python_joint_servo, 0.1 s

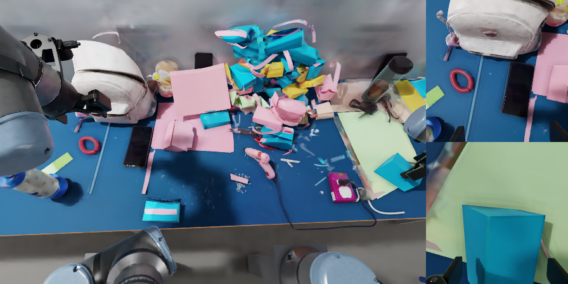R joints -127 -100 -121 -50 90 -75, 293 -670 61, 0 1 -100, 61 -79 0, 87. L joints -65 -59 -123 -74 86 15, 370 285 283, 26 4 -97, 15 -99 0, 88. Camera 69 5 743, 44 -4 -90, -4 -100 3
right.servo_j([-2.220, -1.740, -2.107, -0.870, 1.575, -1.312])
right.gripper.move(0.087)
left.servo_j([-1.135, -1.030, -2.139, -1.291, 1.500, 0.267])
left.gripper.move(0.088)

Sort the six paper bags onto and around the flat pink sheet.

right.servo_j([-2.221, -1.804, -2.147, -0.766, 1.574, -1.313])
right.gripper.move(0.088)
